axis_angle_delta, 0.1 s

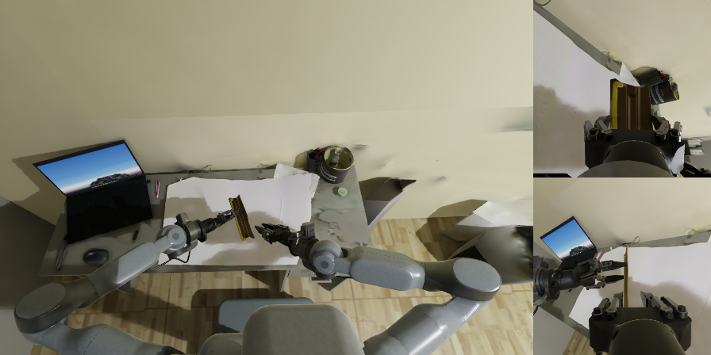R 439 22 194, 51 65 -56, 43 -76 -49, 34. L 515 112 150, 55 -69 -47, -2 -57 82, 76. Camera 77 9 1194, 49 -1 -87, -1 -100 0

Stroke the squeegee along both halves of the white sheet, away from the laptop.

right position: 0.5 1.9 -0.1; rotation: 0.64 0.20 0.74 1.2; gripper: 3.4
left position: 0.0 0.1 0.4; rotation: -0.46 0.15 0.87 3.6; gripper: 3.6
